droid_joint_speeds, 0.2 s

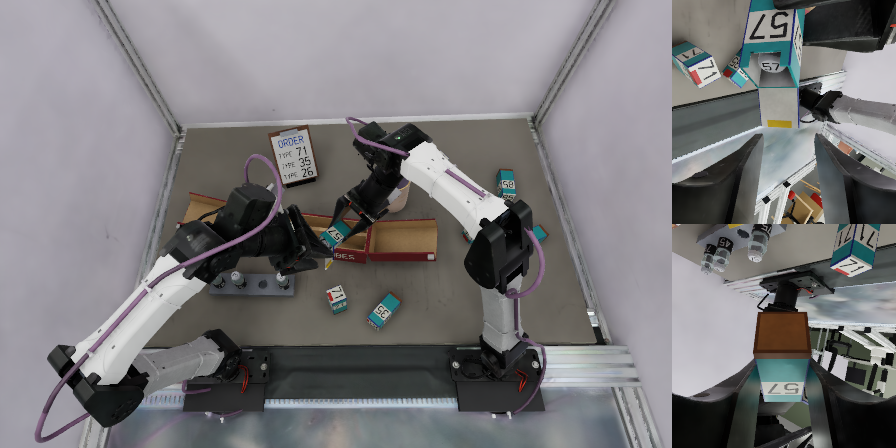R joints 37 115 113 -81 -35 79, 243 33 223, -28 53 -80, -67 -71 -23, 36. L joints -40 60 69 -55 15 -65, 159 75 275, 34 -63 -70, 18 -68 71, 43. Camera -157 10 965, 49 4 -87, 0 -100 -5

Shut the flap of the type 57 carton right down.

[0.00, 0.00, 0.01, -0.01, 0.00, 0.00, 0.74, -1.10, -0.08, 0.09, -0.14, -1.67, -0.53, 0.62]
